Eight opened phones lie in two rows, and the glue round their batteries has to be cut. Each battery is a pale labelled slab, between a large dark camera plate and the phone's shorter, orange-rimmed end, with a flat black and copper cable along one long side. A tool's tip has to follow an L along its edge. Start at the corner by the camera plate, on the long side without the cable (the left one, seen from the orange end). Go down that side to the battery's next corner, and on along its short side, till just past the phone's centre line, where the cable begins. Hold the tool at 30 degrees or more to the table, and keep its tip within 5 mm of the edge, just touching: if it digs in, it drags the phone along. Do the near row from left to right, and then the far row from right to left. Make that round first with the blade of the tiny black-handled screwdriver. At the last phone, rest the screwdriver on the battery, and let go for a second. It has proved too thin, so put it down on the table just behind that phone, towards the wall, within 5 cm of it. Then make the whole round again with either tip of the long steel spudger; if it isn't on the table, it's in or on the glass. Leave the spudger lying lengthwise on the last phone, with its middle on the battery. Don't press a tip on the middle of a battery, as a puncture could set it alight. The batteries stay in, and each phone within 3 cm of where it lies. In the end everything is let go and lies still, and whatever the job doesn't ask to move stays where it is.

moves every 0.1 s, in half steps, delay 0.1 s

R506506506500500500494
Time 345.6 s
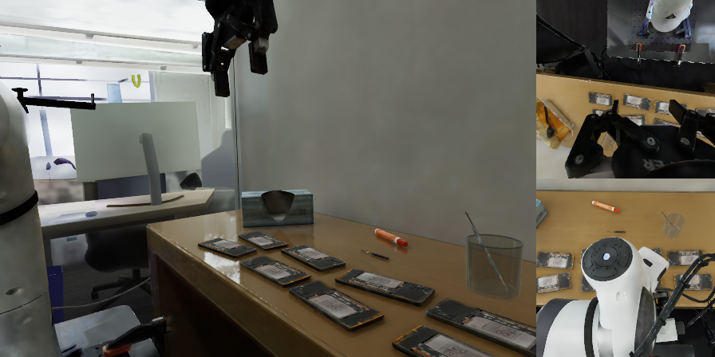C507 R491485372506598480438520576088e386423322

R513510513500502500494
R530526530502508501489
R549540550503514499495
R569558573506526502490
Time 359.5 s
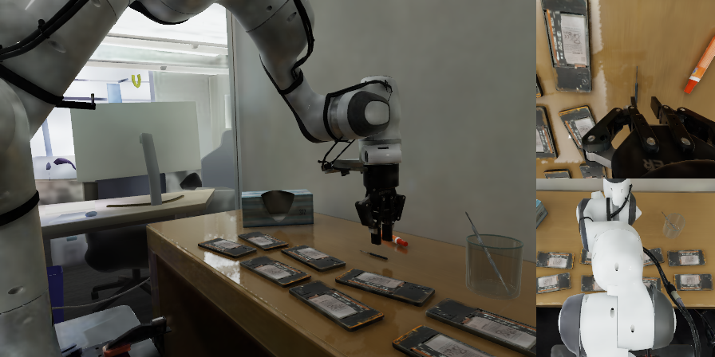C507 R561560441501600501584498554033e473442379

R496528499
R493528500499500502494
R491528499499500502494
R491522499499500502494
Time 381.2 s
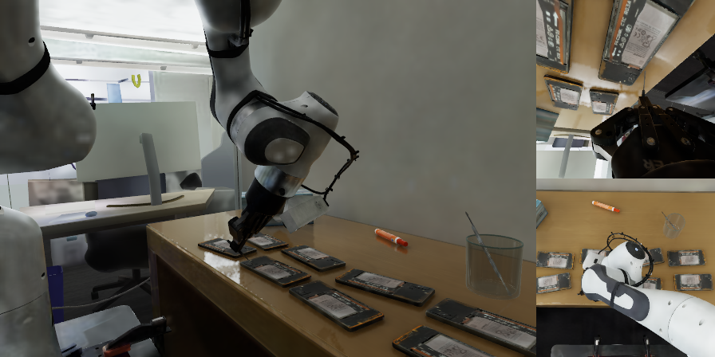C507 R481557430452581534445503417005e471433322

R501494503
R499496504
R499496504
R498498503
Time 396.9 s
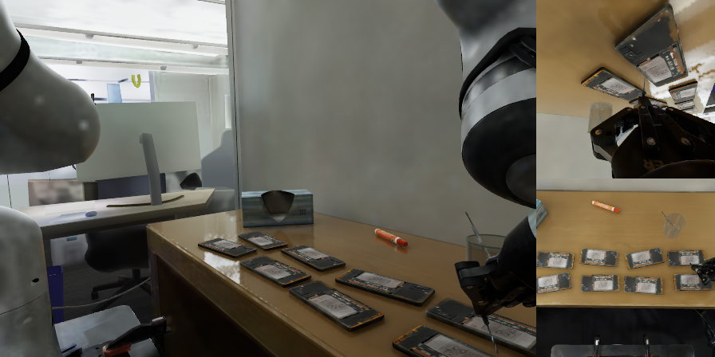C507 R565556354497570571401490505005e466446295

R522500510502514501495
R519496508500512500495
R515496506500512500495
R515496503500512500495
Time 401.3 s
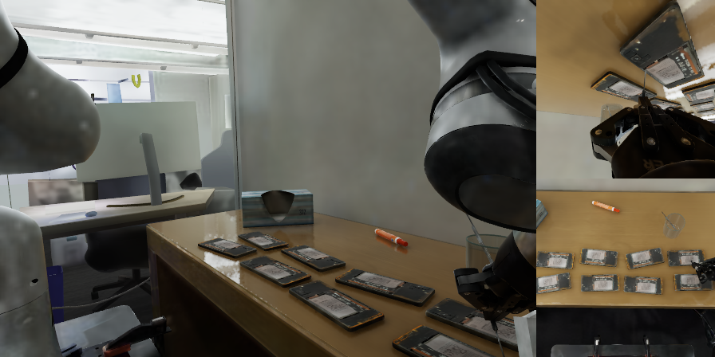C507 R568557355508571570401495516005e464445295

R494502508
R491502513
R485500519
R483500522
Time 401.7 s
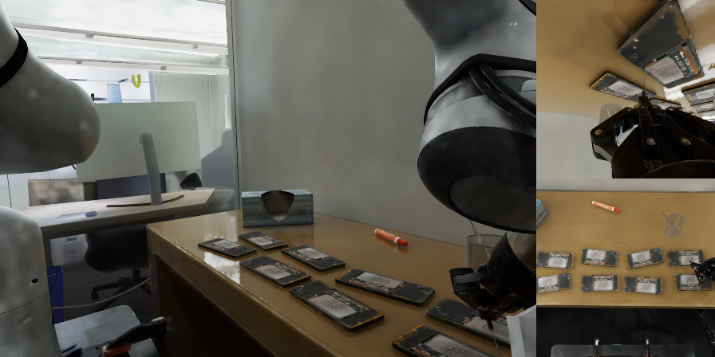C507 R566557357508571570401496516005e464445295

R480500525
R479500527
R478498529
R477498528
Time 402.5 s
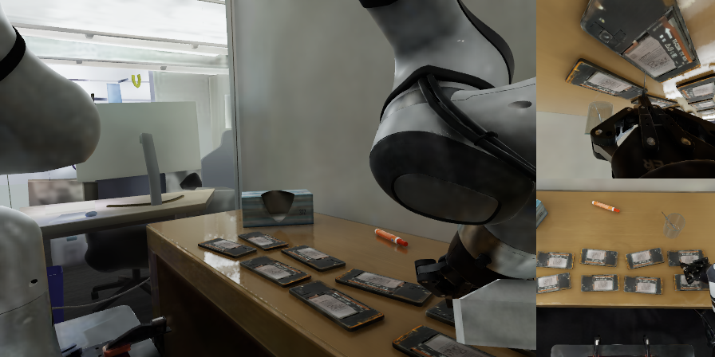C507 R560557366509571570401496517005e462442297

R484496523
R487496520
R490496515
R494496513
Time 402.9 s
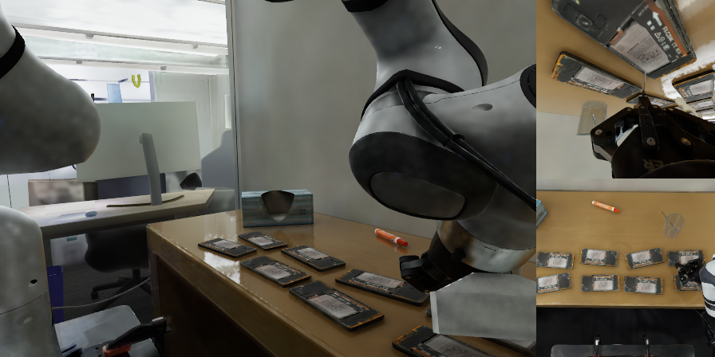C507 R557558369509571570402496517005e462441297

R497496508
R500494507
R501494503
R500494500
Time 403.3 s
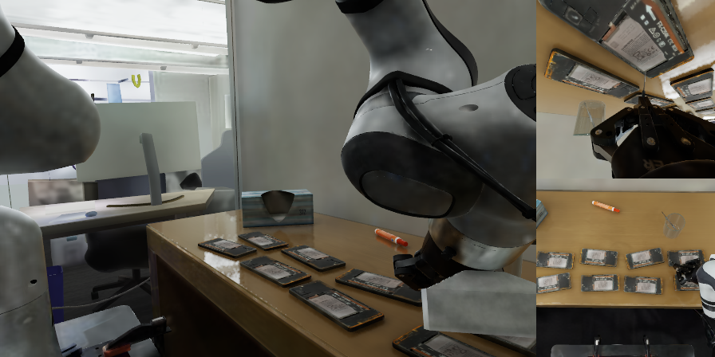C507 R556558370509571570402496517005e461440298

R496494495
R492494490
R486494485
R481494482499500497495
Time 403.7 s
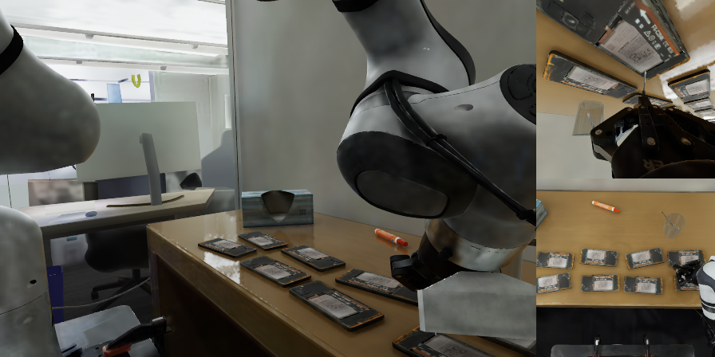C507 R554558369509571570402496517005e460440297

R476494482
R476494482
R480494484
R483494486
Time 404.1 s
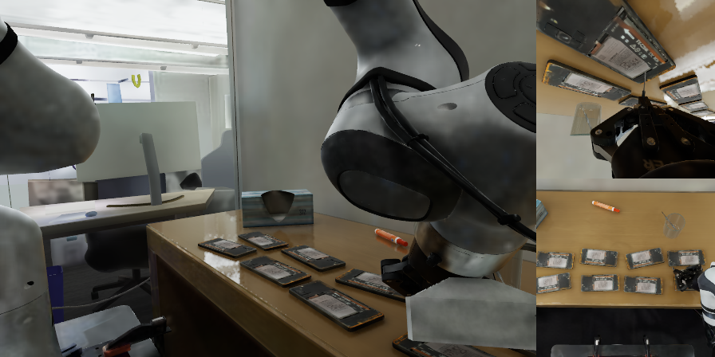C507 R550558366509571570402496517005e456438296

R490480493
R498468499
R505462503499498497495
R508462506
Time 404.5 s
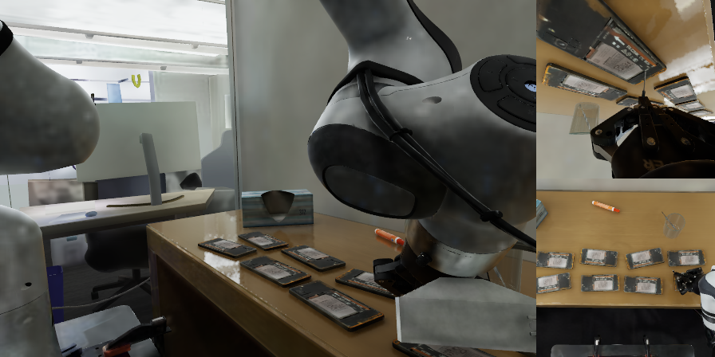C507 R549556365510571569402497518005e454437296

R525460517499494494495
R540460527500492493495
R567468543498490492495
R593478555498488489495
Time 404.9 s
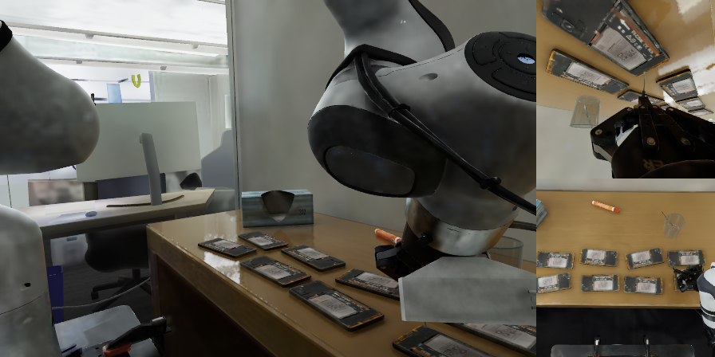C507 R551552368511572569401501516005e455435299

R597498556498488489495
R592518550500490490495
R570530533500494493495
R553536519503496495495
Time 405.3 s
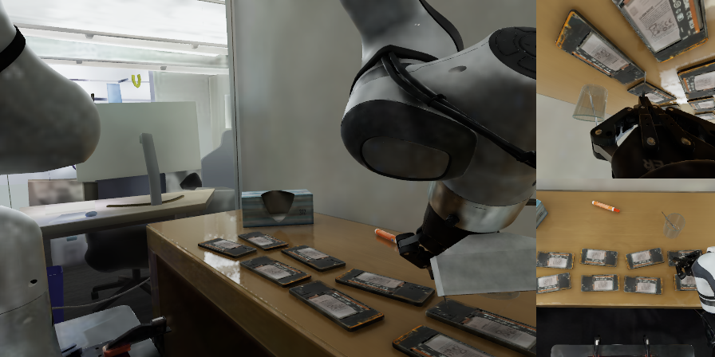C507 R561552375512573567401507510005e461437302

R538528509
R531518504
R528510502
R527506503
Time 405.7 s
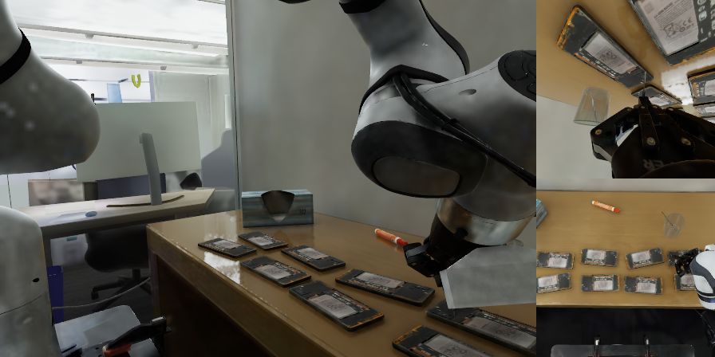C507 R562555376512573568401507510005e465440301

R524504504
R520504506
R513504506
R507504504
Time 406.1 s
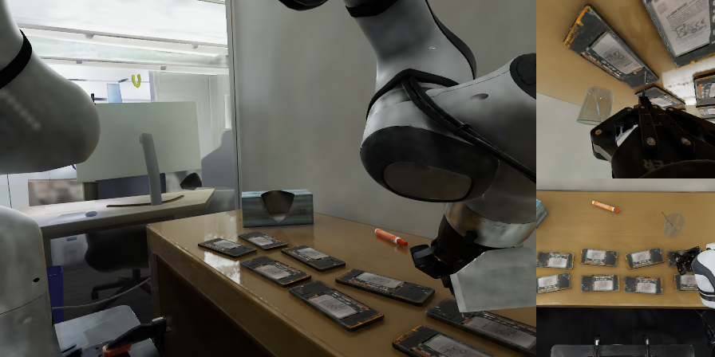C507 R565555376512572568401509509005e466442300

hold
hold
R497496498
R497496498
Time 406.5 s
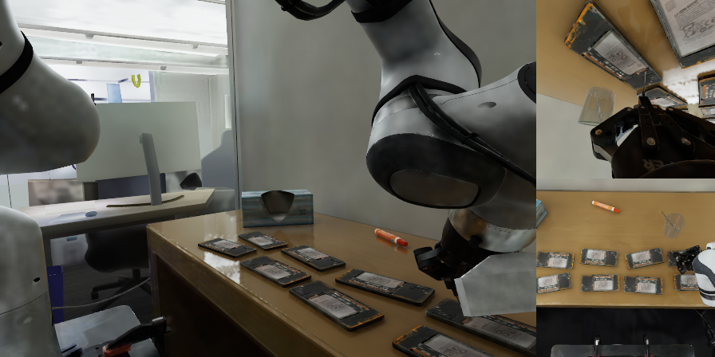C507 R566556376512571569401508509005e467444299

R496496499
R494496498
R494498498
R494498498
R494498498
R494498498
R494498498
R496498499501498503495
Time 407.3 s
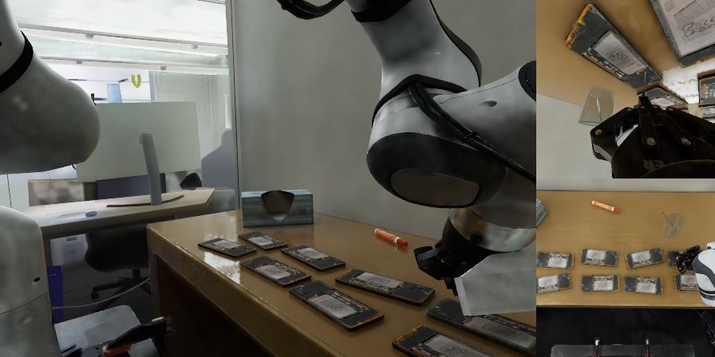C507 R566555376512572569401508509005e467444299

R496500499
R498502499501498503495
hold
R502502497502498504495
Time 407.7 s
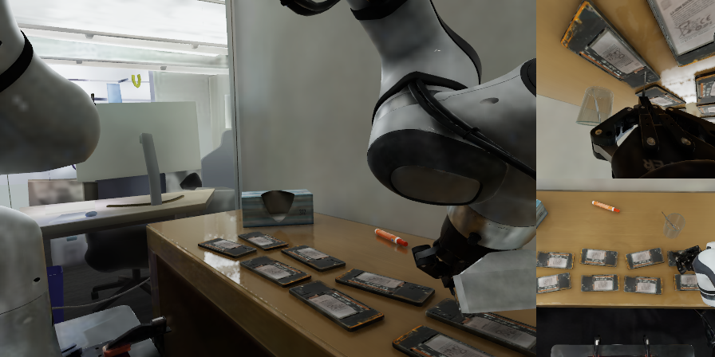C507 R565555376510572569401507508005e467443300

R502504497
R504504498
R504504501502498504495
R504504505
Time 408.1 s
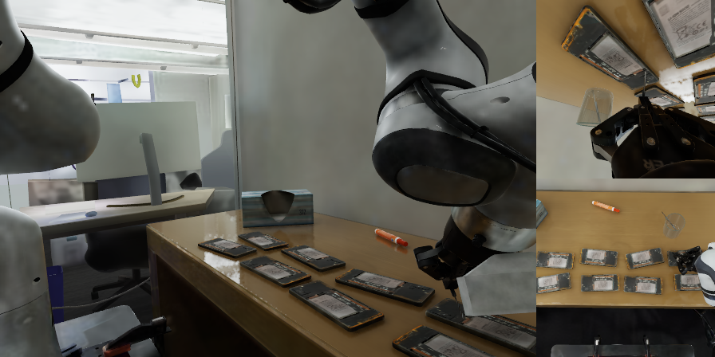C507 R565556375509572569400505508005e467443300

R503504507
R504504505503498502495
R502504504
R502504501504498505495
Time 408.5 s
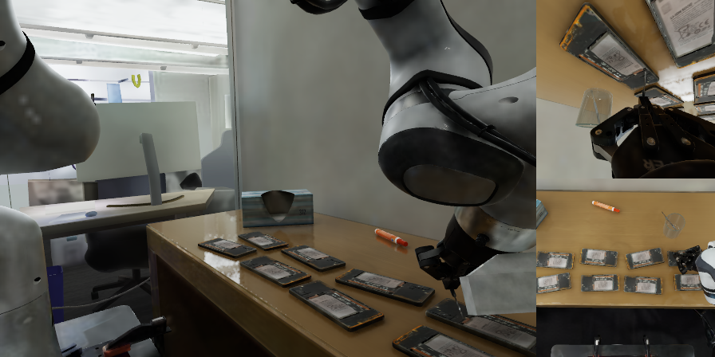C507 R565556376507572569400504506005e468444300

hold
hold
R502502501503498502495
hold
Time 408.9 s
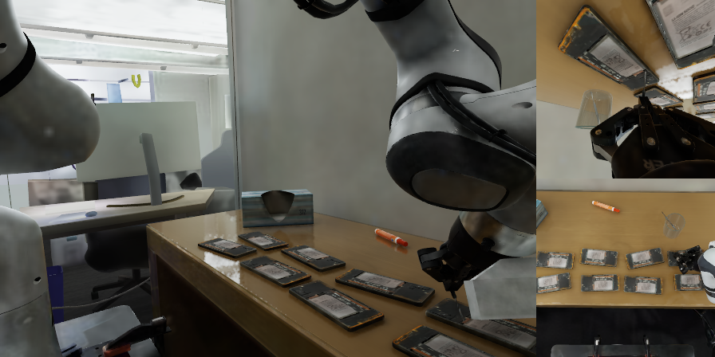C507 R565556376505571571400502506005e469445300

R499502502502496504495
hold
hold
hold
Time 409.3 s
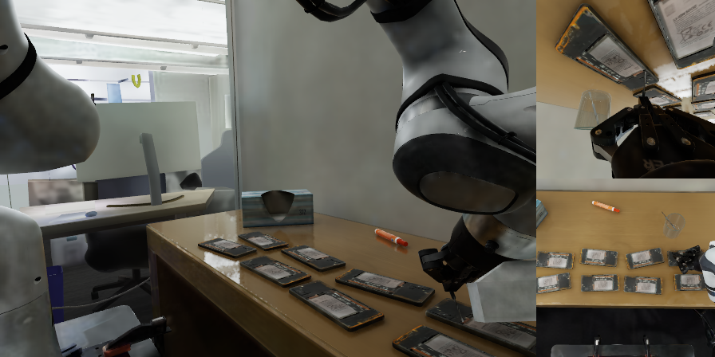C507 R565557376503570571400500504005e469446299

R504500498
R505502496
R507504493501500503495
R508504491
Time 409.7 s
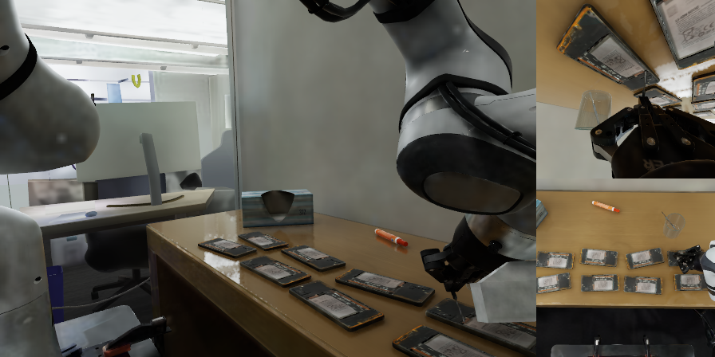C507 R566557376503570571400500504005e470446299

R512504486
R514504483
R517502478
R520502475
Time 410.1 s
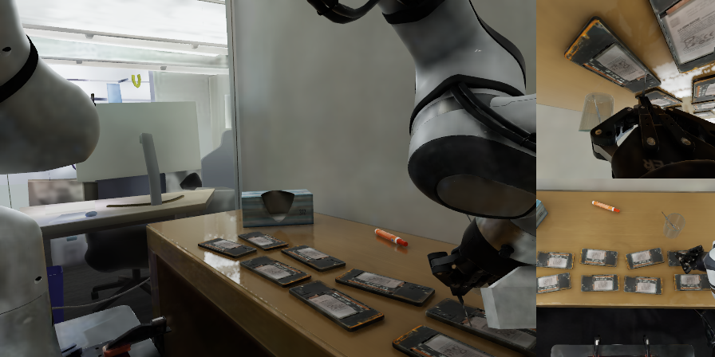C507 R567557373502570571400499504005e471447299

R522500474
R525500474
R526500472
R526500472
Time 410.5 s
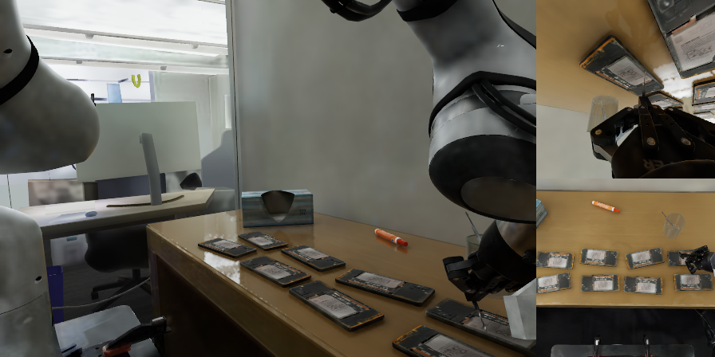C507 R571557368502570571400499504005e471449299

R526500472
R525500474
R523500477
R522500478
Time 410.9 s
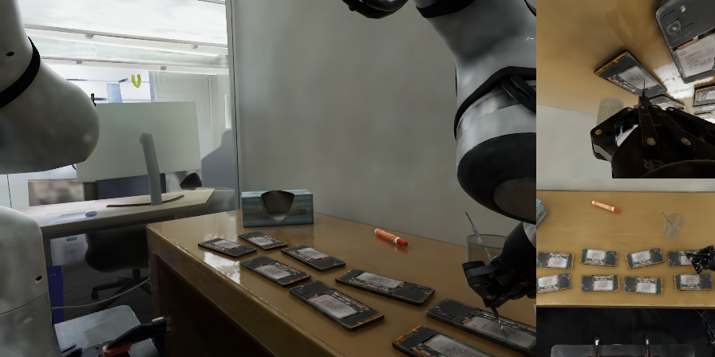C507 R574557364502570571400498504005e472450298

R517500485
R515500488
R510500492
R508500496
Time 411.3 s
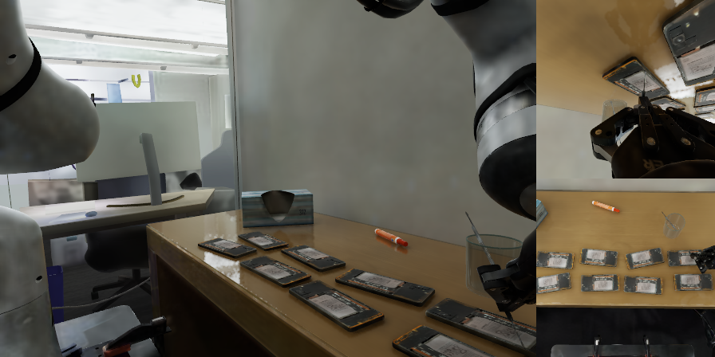C507 R576557361502570571400498504005e473452298

R507500500
R508500503
R510500509
R514500512
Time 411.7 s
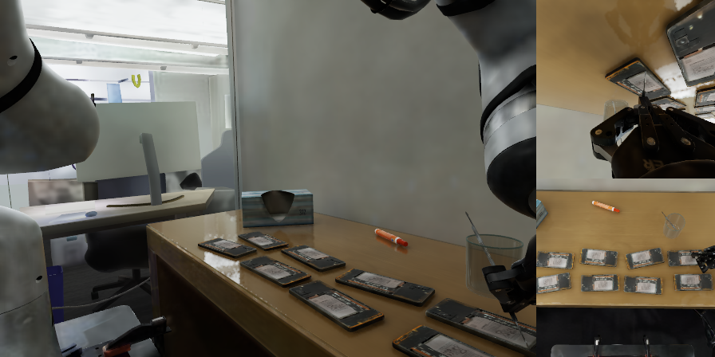C507 R577557361502570571400499504005e474452298

R520500516
R525500520
R529500522
R529500522
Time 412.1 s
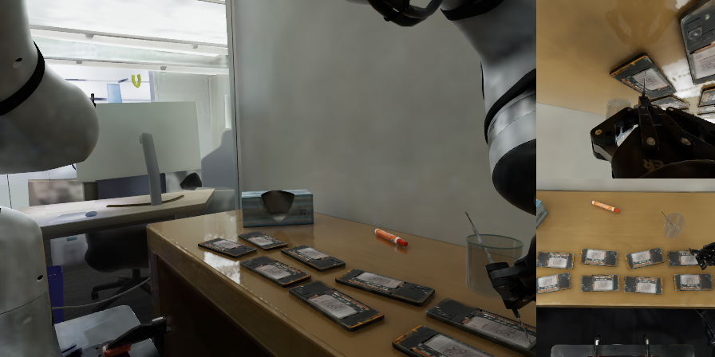C507 R580557364502570571400499504005e476454299

R527502518
R524502514
R517490507
R512476503
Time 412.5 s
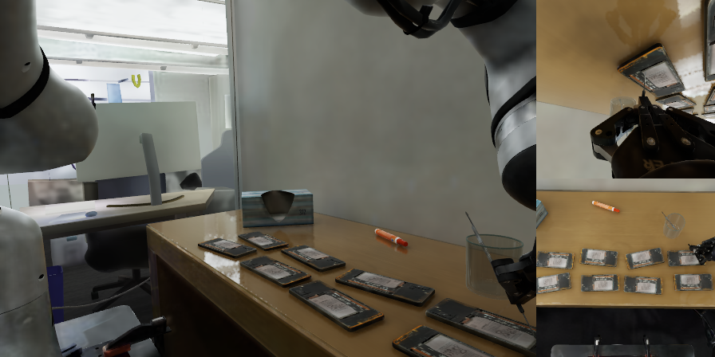C507 R583557367502570571400499504005e478455301

R505468503501498503495
R498462506
R480452533501492503495
R465446556501488503495
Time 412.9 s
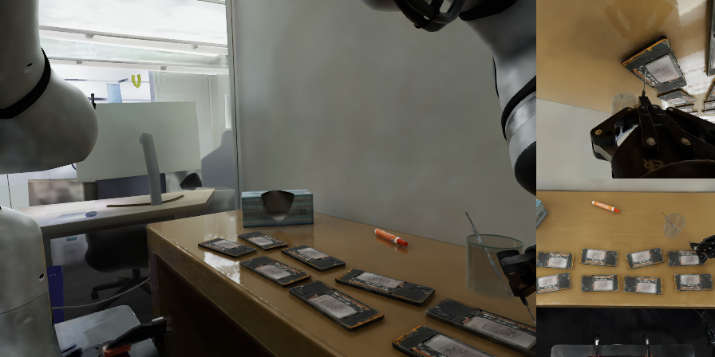C507 R584554368500569572400497503005e479455302

R440448592499482504495
R421454618499478504495
R404470635498474506495
R398484641498472506495
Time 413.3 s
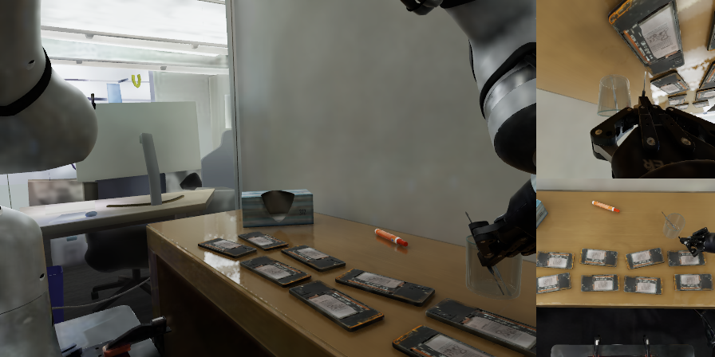C507 R577547384490568573401495491005e480452306

R396500640499472509495
R398512634500474507495
R412528612500478507495
R426538592499480504495
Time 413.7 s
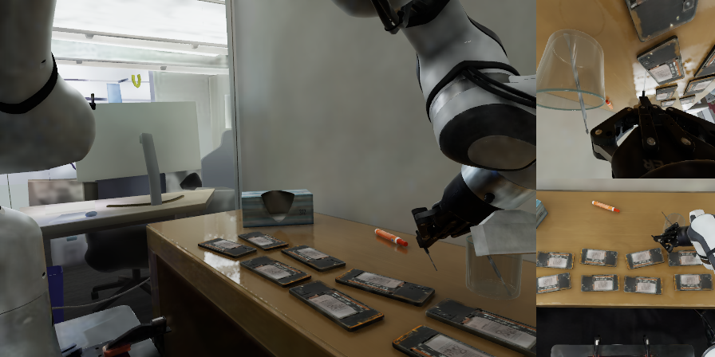C507 R561549408474567569404490474005e483451314

R453540555501488503495
R474542528500494500495
R490530508
R501518498
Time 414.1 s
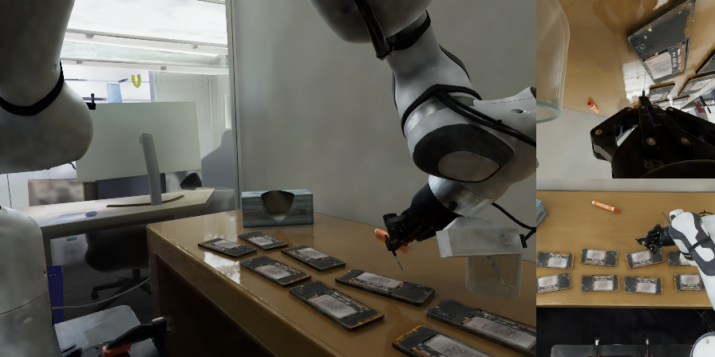C507 R556554414469567567406487469005e485452317

R504508498
R507504500502502494495
R506502502502502494495
R506502502502502494495
R504502501502502494495
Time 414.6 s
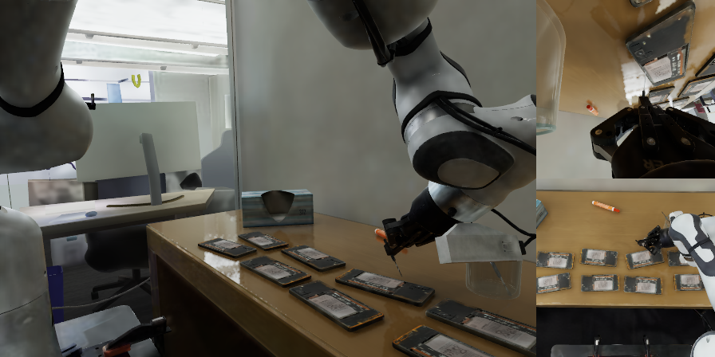C507 R556555413469567567405487470005e486453317

hold
hold
R494500501
R494498501
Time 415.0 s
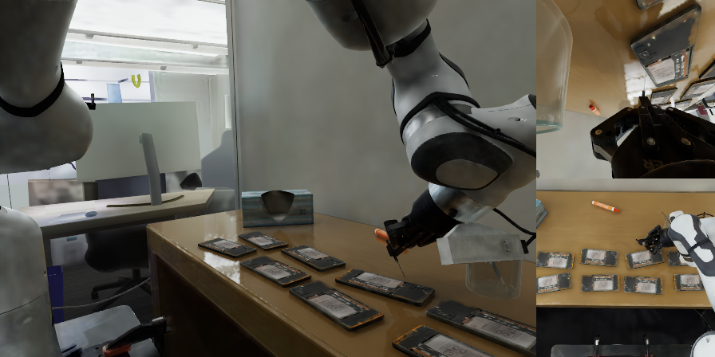C507 R557556414471568568405489470005e486453317

R496496499
R497494501
R500494500
R500494500
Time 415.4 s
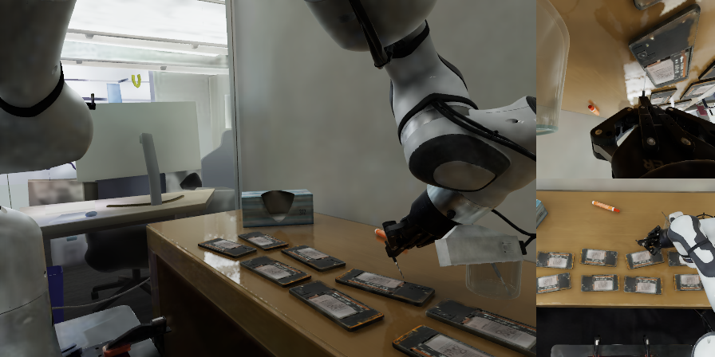C507 R556556413471568568405489470005e486453316

R499496502
hold
hold
hold
hold
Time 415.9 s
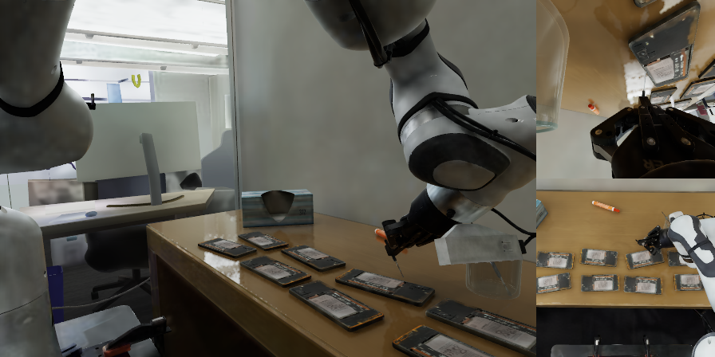C507 R556555414471567568405489470005e485453316

hold
hold
R501500498
R499502497499502497495
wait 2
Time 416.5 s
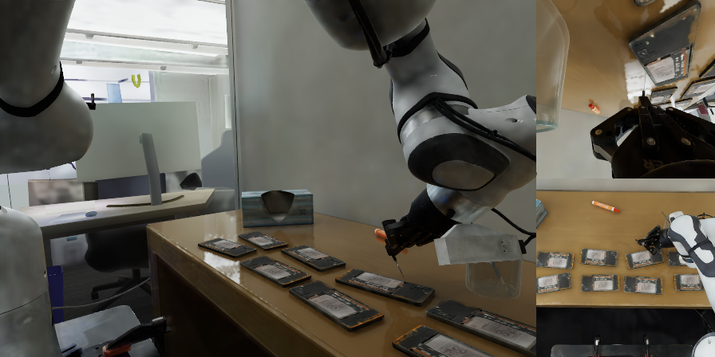C507 R557555414472567569405490471005e485452316

hold
R499502497501502498495
hold
R500502500502502497495
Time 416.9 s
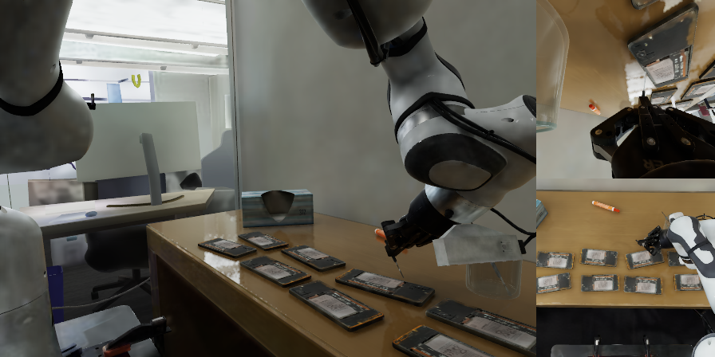C507 R556556413473568569404491472005e485452316

hold
R502500501501502496495
hold
R500500500499504497495
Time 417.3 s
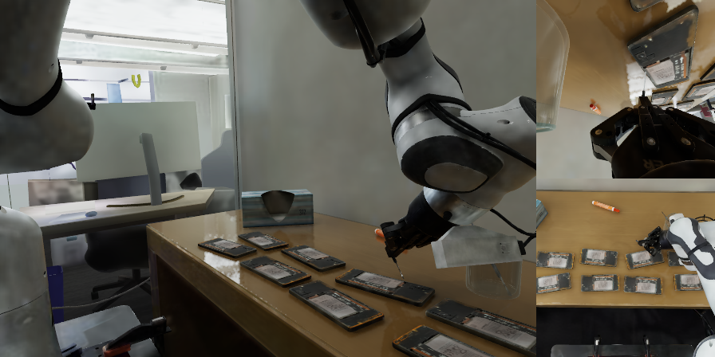C507 R556556413475568569404492473005e484452315

hold
R498502499
R501502498501502498495
hold
